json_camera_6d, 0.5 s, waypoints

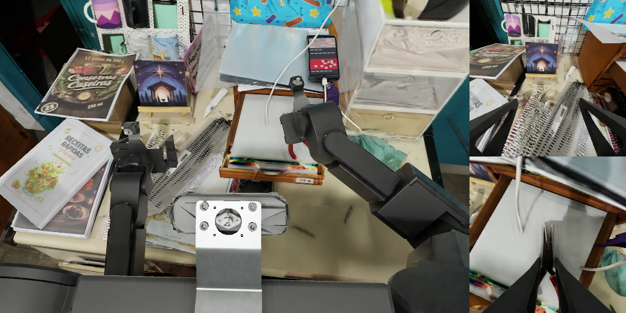R 146 -65 791, -10 4 99, 97 -23 11, 23. L -207 -41 806, 4 -60 80, 100 -2 -7, 99. Camera 841, -4 -52 -85
{"right": {"position": [0.146, -0.065, 0.791], "rotation": [-0.231, -0.973, 0.016, 0.968, -0.228, 0.108], "gripper": 0.023}, "left": {"position": [-0.207, -0.041, 0.806], "rotation": [-0.056, -0.796, -0.602, 0.997, -0.018, -0.069], "gripper": 0.099}}

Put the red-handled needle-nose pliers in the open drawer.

{"right": {"position": [0.141, -0.061, 0.804], "rotation": [-0.236, -0.972, 0.022, 0.967, -0.233, 0.101], "gripper": 0.000}, "left": {"position": [-0.207, -0.041, 0.806], "rotation": [-0.056, -0.796, -0.602, 0.997, -0.018, -0.069], "gripper": 0.099}}
